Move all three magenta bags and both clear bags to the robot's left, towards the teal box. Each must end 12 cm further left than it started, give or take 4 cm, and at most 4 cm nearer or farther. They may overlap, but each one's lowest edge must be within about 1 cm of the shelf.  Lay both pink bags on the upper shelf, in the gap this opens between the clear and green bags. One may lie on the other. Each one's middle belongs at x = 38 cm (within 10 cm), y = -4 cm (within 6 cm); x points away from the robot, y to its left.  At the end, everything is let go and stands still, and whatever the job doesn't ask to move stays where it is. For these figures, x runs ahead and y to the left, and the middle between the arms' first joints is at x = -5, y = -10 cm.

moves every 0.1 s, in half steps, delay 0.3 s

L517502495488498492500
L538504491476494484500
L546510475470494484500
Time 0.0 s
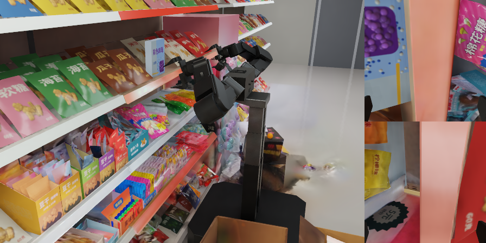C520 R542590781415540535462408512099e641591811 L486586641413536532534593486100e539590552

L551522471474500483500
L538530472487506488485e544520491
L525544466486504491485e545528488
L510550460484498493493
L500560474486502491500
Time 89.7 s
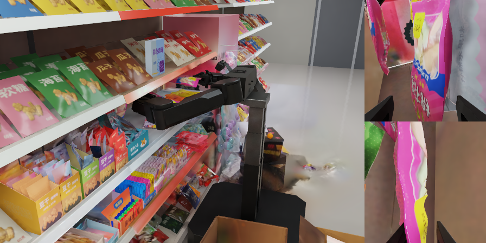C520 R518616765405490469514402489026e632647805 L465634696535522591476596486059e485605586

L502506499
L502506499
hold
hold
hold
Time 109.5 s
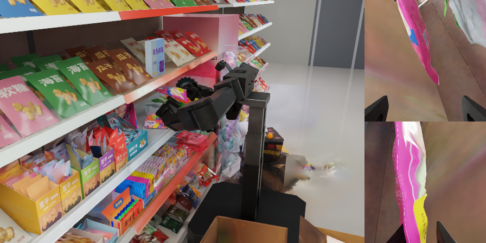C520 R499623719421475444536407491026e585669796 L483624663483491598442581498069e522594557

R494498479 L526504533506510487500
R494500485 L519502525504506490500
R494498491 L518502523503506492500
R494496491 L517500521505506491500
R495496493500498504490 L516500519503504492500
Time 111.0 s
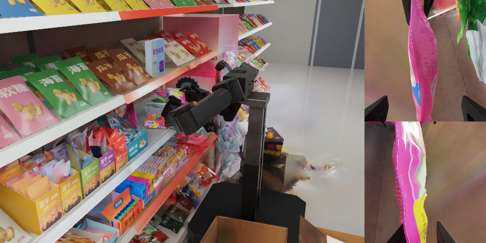C520 R498624711424472441539408494026e578671793 L488627678491485598458590510069e507602564

L504498500
hold
hold
hold
hold
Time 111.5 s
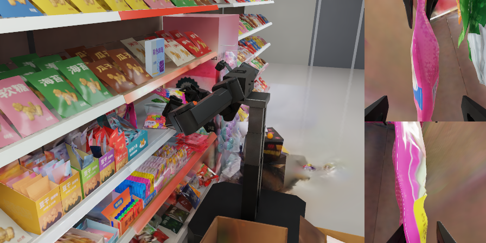C520 R497624711424472441539408493026e578670793 L489626678492484598460591511069e507602565

L499498518
L498496538
L503490533
L502482532504504505493
L494484528501500504493
L497484529501502504495
L500480526504502505500
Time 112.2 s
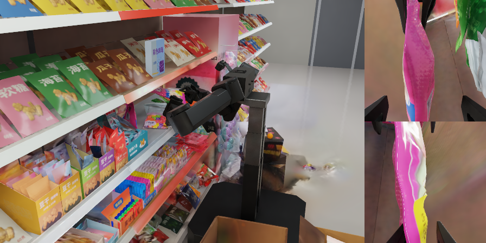C520 R497624711424472441539408493026e578670793 L489628683491486599461592509068e503604568

L498480516504500505500
L498482516504502505490
L498482516504500505490
L497484519504500505495
R502496499 L497484519
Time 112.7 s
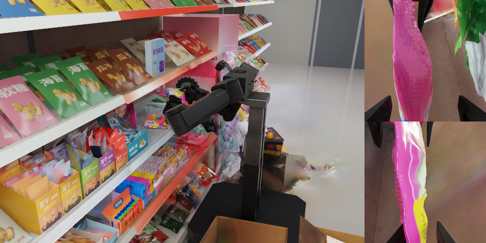C520 R497624711424472441539408493026e578670793 L489628688491487599462592509060e499606571

R504496499 L497484519
R502496499 L496484512501500504483
R502496499 L496486506501500504483
R504496499 L494488502501500504491
R504494499 L492494501
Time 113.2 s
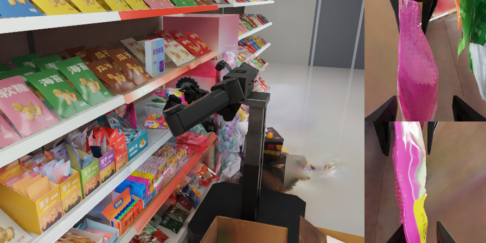C520 R496624711424473442538408493026e578670793 L489627691491486599461592510048e497607573

R504494499 L492494501
R504496499 L492494501
R504496499 L494494502501500504480
R504498499 L494496502501500502480
R504496499 L494502500498498501489
R505494496 L491506499
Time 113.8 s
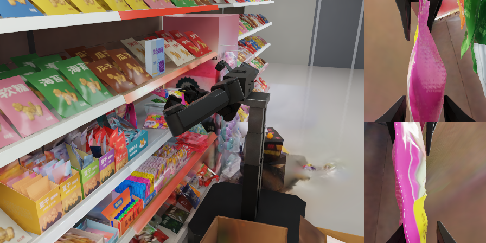C520 R496625711423473442538408492026e578670793 L489625692492485599461591511030e497606573

R505494496 L493506499
R505494496 L493504499
R505494496 L493504499498498501483
R505494496 L493504499498498501483
R505496496 L491504499500498500487
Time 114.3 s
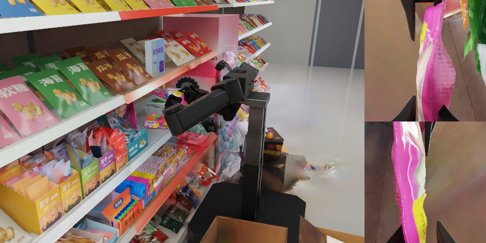C520 R496625712423473442538408492026e578670794 L489625692492484598460591511017e496606573

R505496496 L491504499500498500488
R503496497 L491506499498496501488
R503498497 L489506500
R503498497 L491506499
R503498497 L491506499
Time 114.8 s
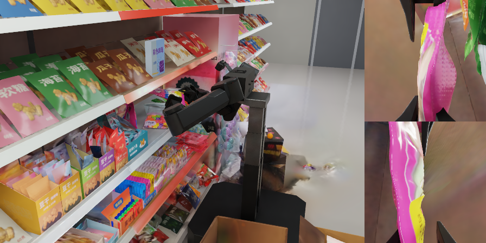C520 R496624712423473442539408492026e578670794 L490625692493484598460591512012e496606573

R503498497 L491506499
R503498497 L491506499
R503498497 L490506497
R503498497 L491506499
R503498497 L491506499
R503498497500498500514 L491506499
R503498497500498500510 L490506497
R503498497500500500509 L491506499
L491504499
L491504499
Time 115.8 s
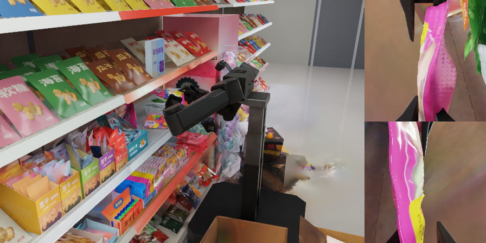C520 R497624711424473441539408492030e578670794 L490625692492485598460591511012e496606573

L490504497
R499502498500500500505 L490504497
R500502500500500500505 L491504499
L493504499
L493502499
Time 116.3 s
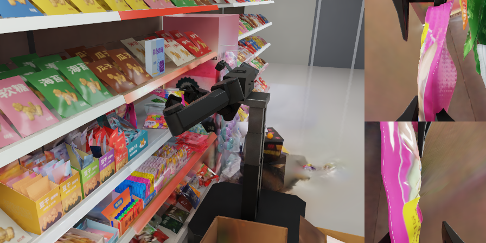C520 R497624711424472442539408492036e578670794 L490625692492485599460591511012e496606573

L493502499
L496502500
L496502500
L496502500
L496502500
L495502498
L495502498
L496502500
L496502500
L496502500
R498504501500500500515 L496502500
R496506501500500500515 L496502500
R493512503501500497523
R490514506501502497516
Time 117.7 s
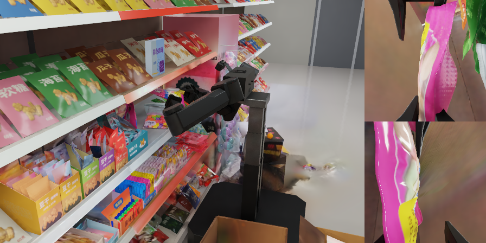C520 R497624711424472441540408493044e578670793 L489625692492485599460591511012e496606573

R490514506501504497519 L506496500
R488514507501504497511 L511494500
R488514507502504495506 L512496502
R486516508502504495500 L512496502
R488512509 L510496503
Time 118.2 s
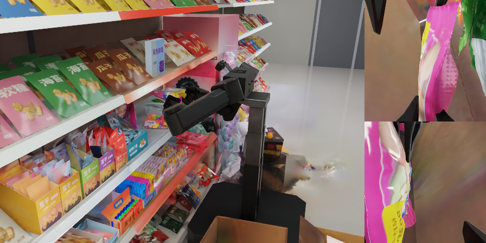C520 R498623710426470440542409494077e577670793 L487626692490486598460591509011e496606573

R490510506 L507498501
R490510506 L507496501
R493506505 L506498500
R497504503 L506498500
hold
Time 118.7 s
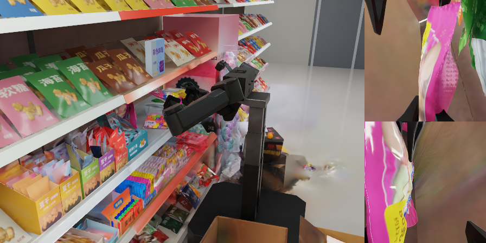C520 R497623711425471440541409494079e577670793 L487626692490486598460591509011e496606573

hold
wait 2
R507504506 L496496491506500498490
R513506512 L492492480510498494490
R529512525 L482500471509494490490
R541514533 L473502464507490486490
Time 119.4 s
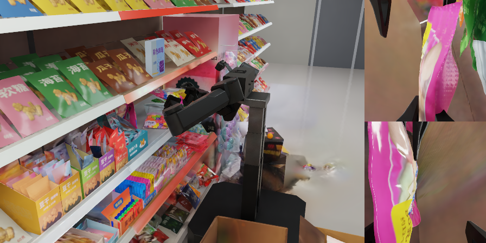C520 R497624711425471441540409493079e579670794 L488625692491484598460591511011e497606573

R559498528495500498500 L471504466506492487490
R570478519490500496500 L472504468505494485490
R581460513487498499500e559470528 L473504470505494485490
R556470506492496501500e536472524 L478506478501494493490
R554488511494498500477 L478510477503496486490
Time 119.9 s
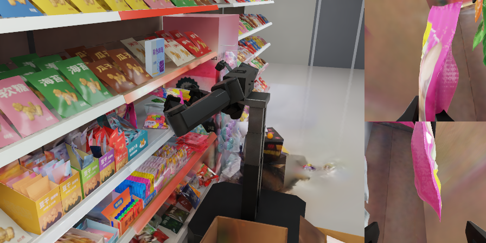C520 R504628717423473442536407495079e591668798 L487621686488475596468593520011e500606570

R564498520484500498477 L477506468506496478490
R564508520489498494488 L475512469503494481490
R555518523490500496500 L477514470504494479490
R554518528487502499500 L481518473507496474490
R542538524493502492500e569456511 L485520474503496480490
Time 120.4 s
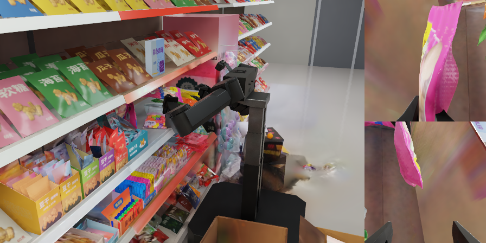C520 R519626721422469446534406506055e606662802 L484619681484471594481595526011e503605568

R536540526493502494500e556448516 L484516472504496477490
R540540531492502497500 L482510466508496471490
R534548521496502489500 L491512473504498479490
R526554522498506490500 L493508473506500478490
R530546527496510500500 L491504467508502471490
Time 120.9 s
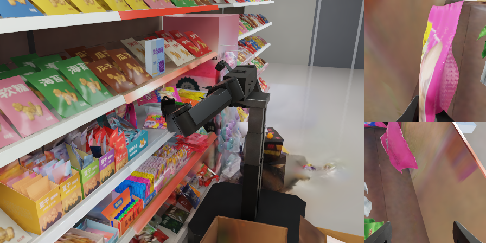C520 R531629728422461450535408517056e624653805 L480621675476469592501595532011e506604565

R522554523497508493500 L493506471503500480490
R517562521500510494500 L493506471503500481490
R522558522502512499500 L494504470507502475490
R518566519500512494500 L491506467504500479490
R520566518498510494500 L492504469504500479490
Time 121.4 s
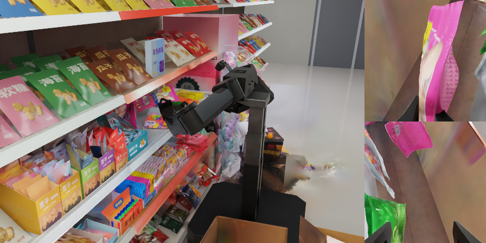C520 R539641733418463456531407520056e635647803 L478621668471468590520590539011e511601562

R526562517497510499500 L490504470506500478490
R529570514500510494500 L491500467507500480490
R526574516501514491500 L488500466507500475490
R526570516501516493500 L488498464507500475490
R520560512500514494500 L490494470507500484490
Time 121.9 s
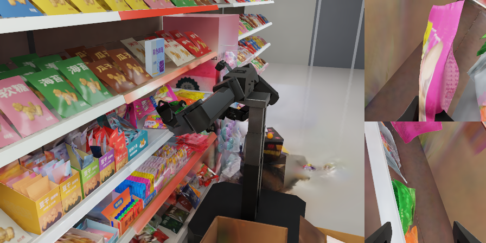C520 R546656737414464463531407519056e641647799 L476622661466469589540581544011e516598559

R513560510503520490500 L486492465507500480490
R509560512506528489500 L479494459510500470490
R513570510504528488500 L476488451509498475490
R516572509504524490500 L470488452508498477490
R509552507503516492500 L473490465504498488490
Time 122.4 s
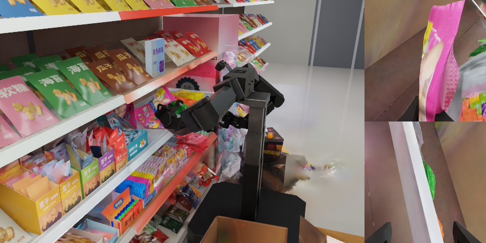C520 R551671740408471475527404513056e648651792 L475624654461473588562563547011e523594556

R514552507501516493500 L473488464502496488490
R516558509503518492500 L475488458504496477490
R516558507501516491500 L475486458501494487490
R508556503505516485500 L471484455502494484490
R498562505511520478500 L471486455504496473490
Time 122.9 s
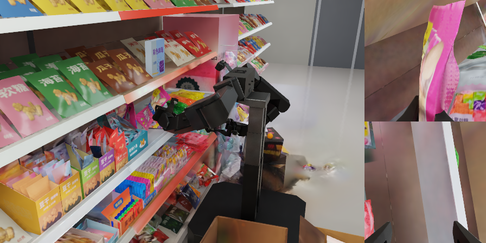C520 R555685742403479491521402506056e654656780 L472624647458477588576543548011e531590554

R496558506504524479500 L469486444500494472490
R495552509501524480500 L465486441500492472490
R488542513498522484500 L463490439500490472490
R483536517497522486500 L463490439501492471490
R474528521496520489500 L463492439501492471490
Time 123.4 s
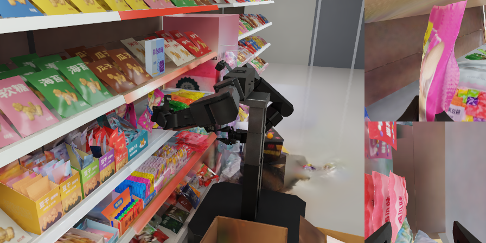C520 R556701743400496507504400499056e657660770 L469622639453486587585520549011e540586552

R470518521494516491500 L464494441500490474490
R471504518497510499500 L473498453500492483490
R468494517499506503500 L477502460501492491490
R469496514499506503500 L478504461501492493490
R470492512499506503500 L479506463500492496490
